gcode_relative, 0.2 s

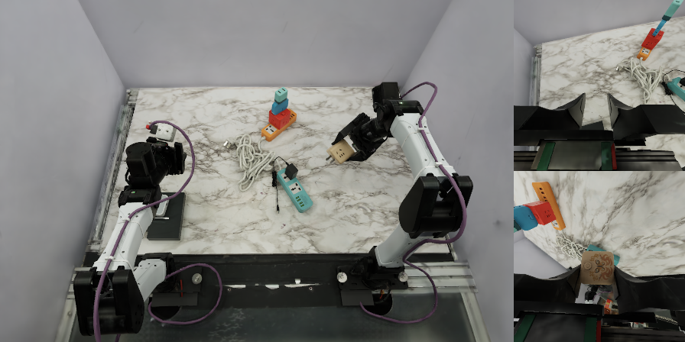R 349 -232 177, 29 25 -92, -68 -62 -39, 58. L 339 276 183, 91 -22 -34, -24 -97 0, 45. Camera -168 41 960, 49 -1 -87, -1 -100 0

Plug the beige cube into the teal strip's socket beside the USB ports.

T1 G91 G1 X-8.3 Y12.6 Z6.8 A-3.0 B-5.8 C4.9 S15.8
